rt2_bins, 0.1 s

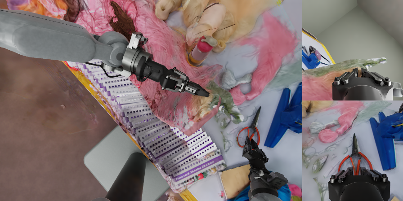R 536 -222 20, 63 28 -72, 41 -91 0, 21. L 413 102 354, 36 -93 11, -59 -14 80, 11. Camera 264 148 760, 8 9 -99, 74 -68 0

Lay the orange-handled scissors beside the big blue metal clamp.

0 128 128 128 128 128 128 255 128 128 128 128 128 128 255
